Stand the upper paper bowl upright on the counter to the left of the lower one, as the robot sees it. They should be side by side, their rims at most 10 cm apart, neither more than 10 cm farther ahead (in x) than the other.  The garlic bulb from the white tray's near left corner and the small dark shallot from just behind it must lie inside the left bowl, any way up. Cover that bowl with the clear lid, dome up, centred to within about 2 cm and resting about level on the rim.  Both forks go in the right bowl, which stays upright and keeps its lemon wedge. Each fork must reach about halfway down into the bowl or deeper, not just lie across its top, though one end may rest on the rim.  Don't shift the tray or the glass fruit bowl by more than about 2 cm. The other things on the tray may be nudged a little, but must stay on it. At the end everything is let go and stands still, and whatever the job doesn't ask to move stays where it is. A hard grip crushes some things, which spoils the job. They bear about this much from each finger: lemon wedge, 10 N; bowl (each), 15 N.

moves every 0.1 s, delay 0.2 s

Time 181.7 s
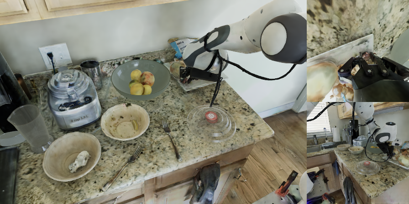C544 R542680475470591527405472489036e590559364

R501502499500500500465
R501502498499500500465
R501502498
R501502498
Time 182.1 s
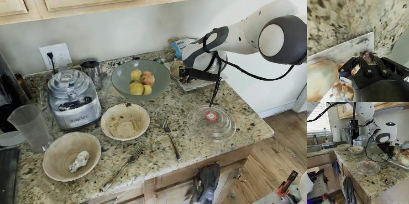C544 R542680476470591528405472489035e589560365

R501502498
R501502498
R501502498
R501502498
R501502498
R501502498
R501502498
R501502498
R501502498
R501502498
R502498497
R503495496
R504491494
R506487493
R506487493
R505487493
R505488493
R504487493
R504487493
R504487493
R504488493
R502490494
R500493495
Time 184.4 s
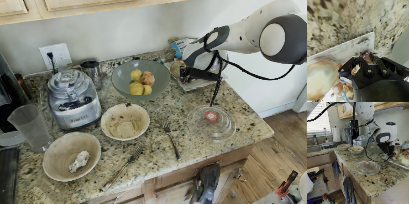C544 R543679476470591527405472489035e590560364

R499497497
R498500498
R498502500
R498502502
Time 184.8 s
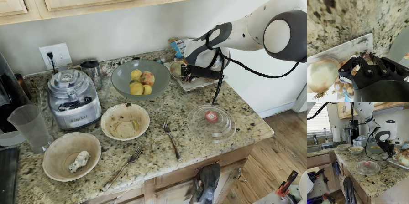C544 R544677475471592527404473489035e590557363

R498501502
R498501503
R498501503
R498501503
R498501503
R499501503
R499501503
R499501503
R499501503
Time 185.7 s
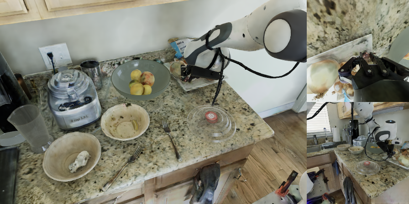C544 R543677474470592526405472489035e590557363

R500501503
R500501503
R500501503
R499501502
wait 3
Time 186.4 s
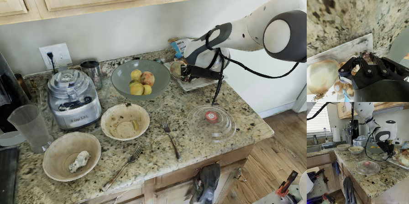C544 R543677475470592527405472489035e590557363

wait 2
R504489496
R507478492
R510465481
R513455469
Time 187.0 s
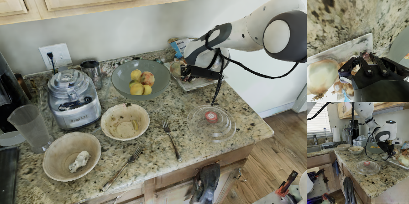C544 R543677475470592527405472489035e590557363

R512450452
R510450439
R500462433
R492474431
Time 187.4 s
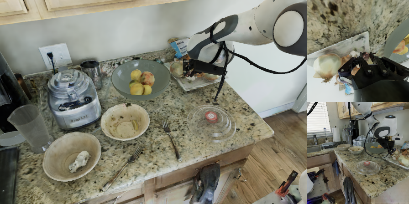C544 R545666472469591529405471489035e592550358

R486484433
R491491448
R488495452
R485496453
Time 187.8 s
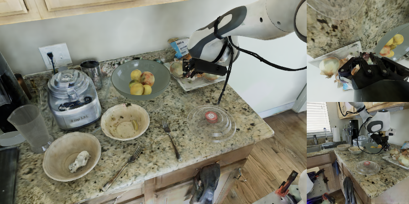C544 R541659458468591527405471487035e593539348

R480496451
R484495458
R483494457
R483494456500503499490
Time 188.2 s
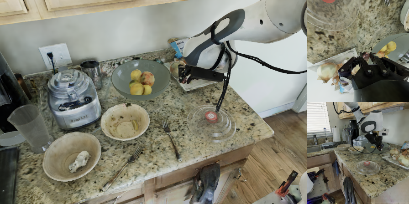C544 R535659447469591527405471486035e591535342

R480495452500503499490
R485495458
R483495458
R482494458499503499490
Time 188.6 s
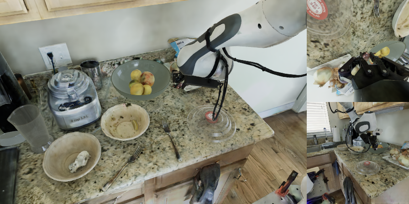C544 R528659437469591527405472486035e588533338

R478494456499503499490
R484495463
R482495464500501499490
R482496466
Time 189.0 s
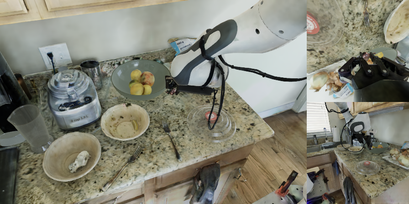C544 R520659427468591526405471487035e586531333

R478496464500500498490
R483496470
R480496471500499498490
R478496472501498498490
